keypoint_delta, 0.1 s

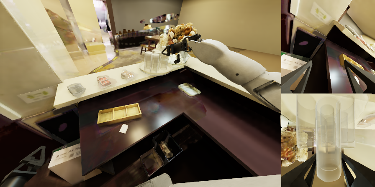R 195 192 711, -58 44 69, -76 -1 -65, 62. L -488 470 101, -25 20 95, 76 -56 32, 89. Base. Head -17 42. Camera 618, 0 67 75, 100 0 0

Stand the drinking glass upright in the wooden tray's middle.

R502498498466500473529499526 L500500500500500500501501499 B500500500
